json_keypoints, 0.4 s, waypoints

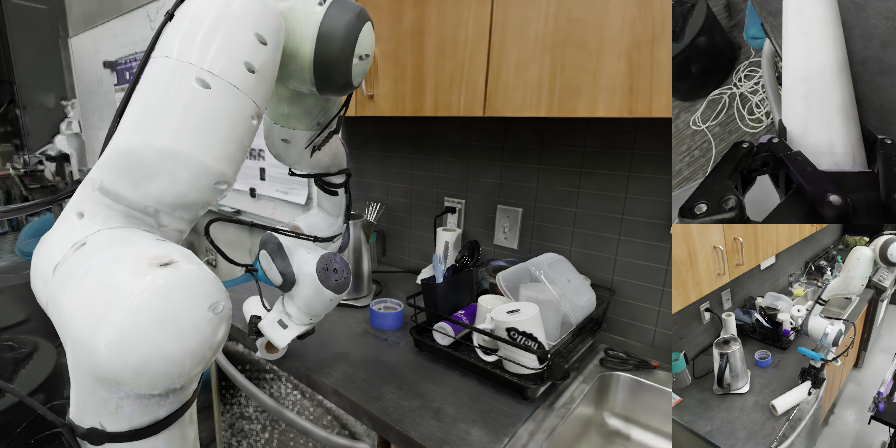R 379 358 32, 8 73 -68, 90 -35 -27, 60. Camera -99 -395 520, 65 72 -25, 74 -67 -1
{"arm": {"points": [370.1, 270.8, 113.6, 343.4, 372.4, 43.0, 415.4, 344.5, 21.1]}}

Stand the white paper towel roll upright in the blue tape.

{"arm": {"points": [410.2, 272.7, 179.1, 390.2, 356.7, 93.4, 428.9, 349.7, 86.8]}}
